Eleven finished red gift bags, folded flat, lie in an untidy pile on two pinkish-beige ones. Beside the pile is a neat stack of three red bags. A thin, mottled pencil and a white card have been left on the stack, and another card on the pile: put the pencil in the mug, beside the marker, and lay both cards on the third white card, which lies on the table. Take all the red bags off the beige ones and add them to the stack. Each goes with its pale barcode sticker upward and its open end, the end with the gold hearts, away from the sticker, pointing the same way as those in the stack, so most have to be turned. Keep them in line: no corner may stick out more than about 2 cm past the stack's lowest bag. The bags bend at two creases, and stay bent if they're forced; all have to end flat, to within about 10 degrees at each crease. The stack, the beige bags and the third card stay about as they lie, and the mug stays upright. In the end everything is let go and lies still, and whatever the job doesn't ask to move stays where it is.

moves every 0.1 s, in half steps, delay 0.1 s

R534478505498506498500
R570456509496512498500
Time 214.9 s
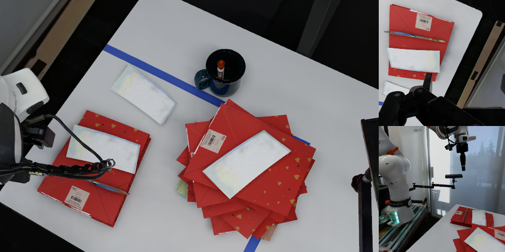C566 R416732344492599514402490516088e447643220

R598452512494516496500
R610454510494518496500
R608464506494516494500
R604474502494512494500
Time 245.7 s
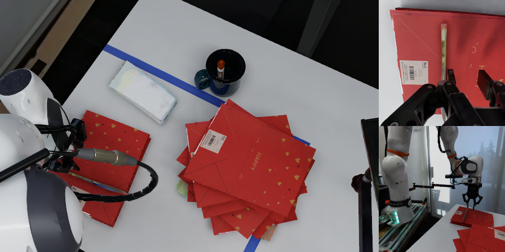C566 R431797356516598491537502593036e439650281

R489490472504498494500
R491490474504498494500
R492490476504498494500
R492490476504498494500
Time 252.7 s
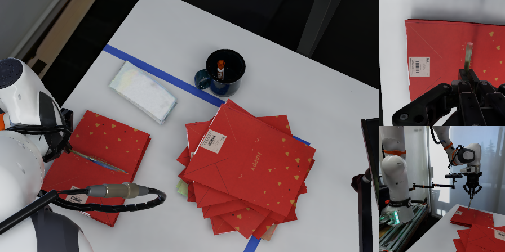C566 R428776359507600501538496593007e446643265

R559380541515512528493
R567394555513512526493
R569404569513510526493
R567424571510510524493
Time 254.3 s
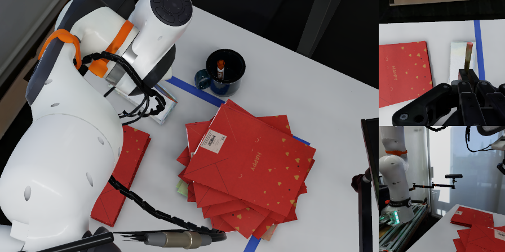C566 R465740396468590529556493583007e455644268

R568506589506506516493
R568510589506506514493
R568514589506506514493
R568518589504508516493
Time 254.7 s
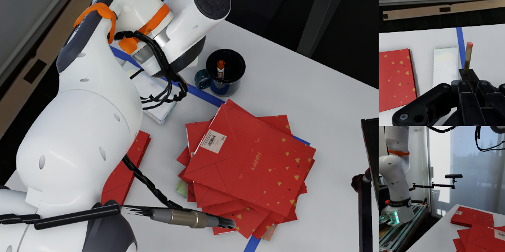C566 R474739407461585535559494580007e456648278

R566520589504508516493
R568524591506508516493
R566528591506506516493
R564530589506506516493
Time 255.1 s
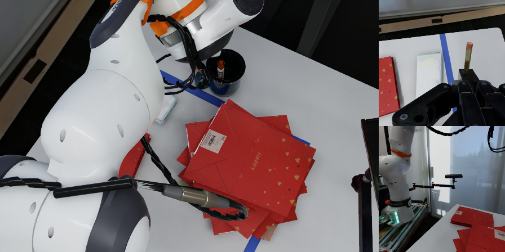C566 R484739418456580541563495578007e460654288

R564536589506506516493
R564540589506506518493
R558542583504506516493
R543538565502504512493
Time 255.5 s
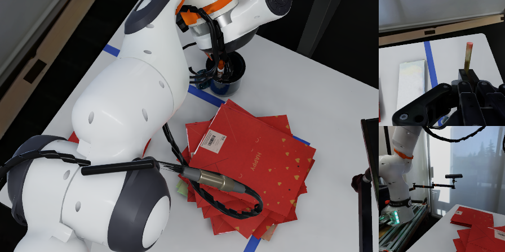C566 R495742430451573547566496575007e467664299

R533542555502504510493
R523542546502502510493
R519542540502502510493
R517542532500502510493
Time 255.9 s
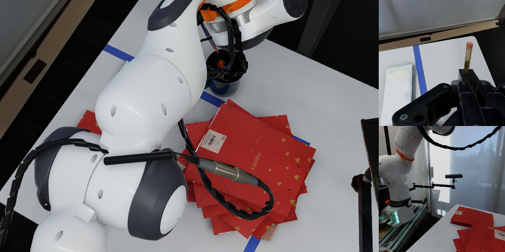C566 R499745436449570550568497574007e471671304

R515538528500502508493
R510534524498502506493
R508532520498502506493
R506530518498502506493
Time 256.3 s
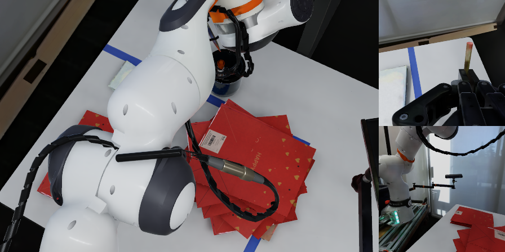C566 R502749439447568551568498573007e474675306

R508532518498502506493
R506530516498502506493
R504528512498502506493
R500524508
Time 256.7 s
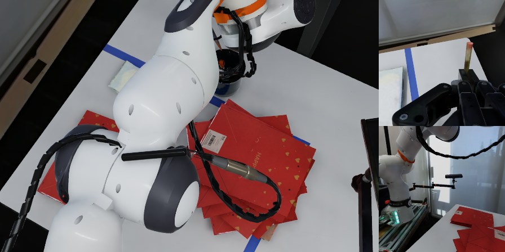C566 R503750441447566553569498572007e475678308

R498520504
R496518504
R496518502
R498518502
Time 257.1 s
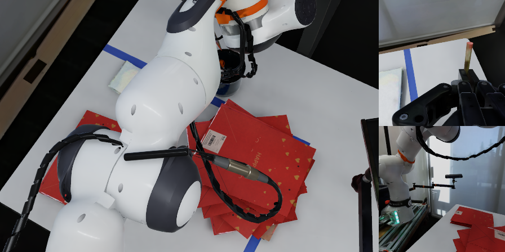C566 R503751441446566553569499572007e476679308

R500514502
R500506502
hold
hold
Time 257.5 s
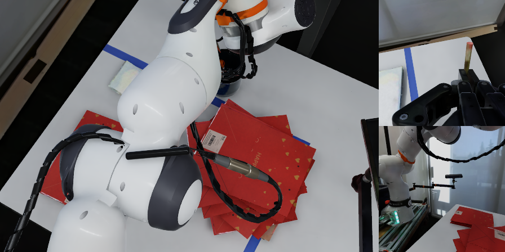C566 R503754441445566552569499573007e476681309

R500496500
hold
hold
hold
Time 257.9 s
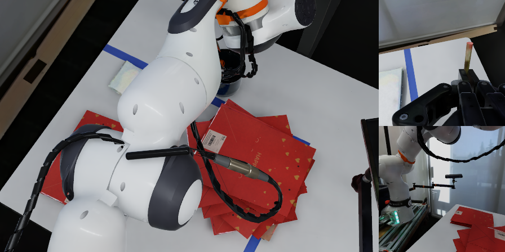C566 R503753442445565552569500572007e476681309

hold
R510526488
R520554478
R525568469
R531582465
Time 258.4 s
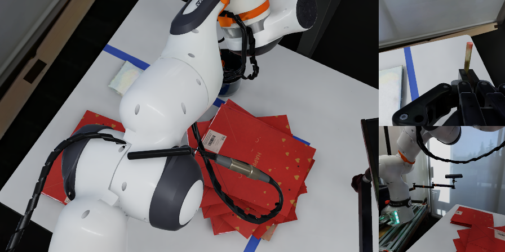C566 R505756440445566552570502572007e477682309

R531586465
R523568474504498496493
R524566476506498496493
R524566476506498496493
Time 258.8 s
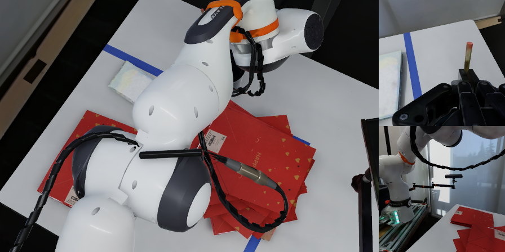C566 R509768435445566551570504572007e480685310

R520556480506498496493
R518546484506500494493
R512528492506500494493
R506514498506500494493
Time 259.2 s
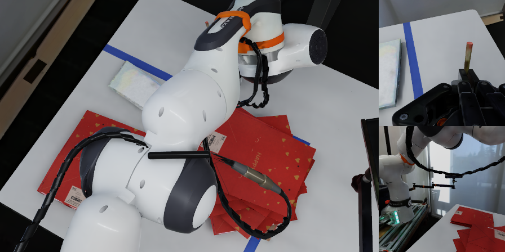C566 R512775432444566550569504572007e482687310

R502506502506500494523
R502504502506500494523
R504504502506500494522
R504504500506500494513
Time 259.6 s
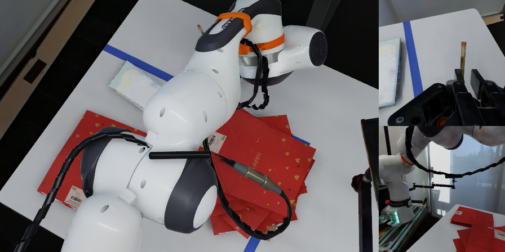C566 R512776432444565551569504572022e482687310

R502506498504500494500
R500504496
hold
R498496496
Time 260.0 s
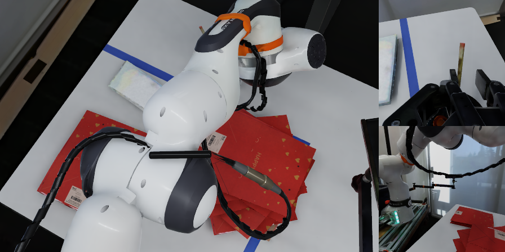C566 R513777433445566552569500572031e482687310

R498494498
R496492498
R496494498
R498498498
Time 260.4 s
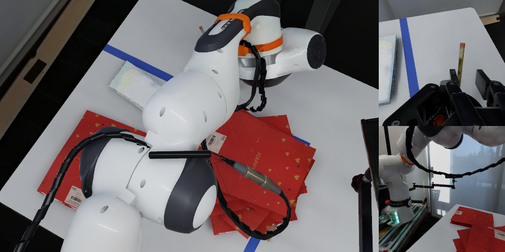C566 R513777432446566552569500572031e482687310

R512484486
R527470473
R551444451
R569422433
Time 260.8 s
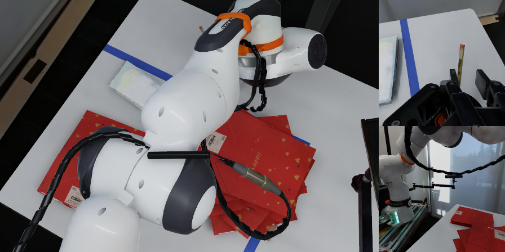C566 R514774431446566553570499572031e482685309

R553436439
R529458451496494502500
R505486470496494502500
R494506480494494500500
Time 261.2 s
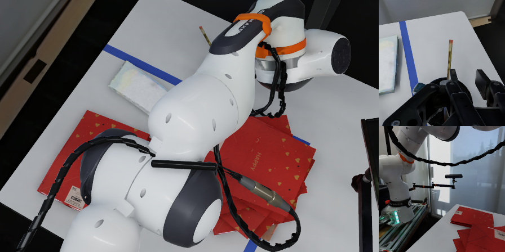C566 R523764425447565555571498570031e484679305

R492512486494492500500
R494508488494494500500
R498504492496494500500
R502502496
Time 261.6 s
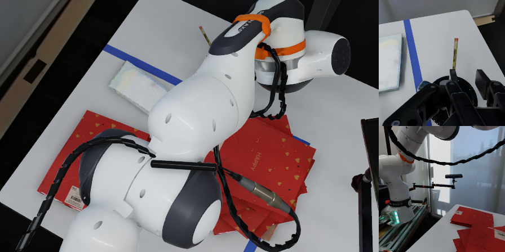C566 R521766423446566553570500572031e483678304

R504500500
R506498502
R508498504
R508498504
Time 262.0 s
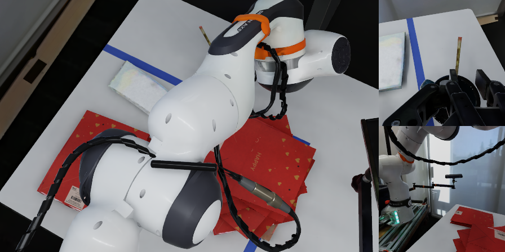C566 R521766423445566552569500573031e483678304

R506500504
R504504504
R502506504
R500506504
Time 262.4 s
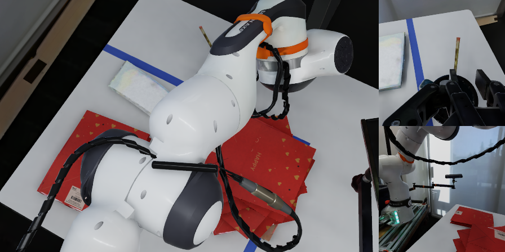C566 R522765423445566552569500573031e484679304

R500506504
R500504502
hold
hold
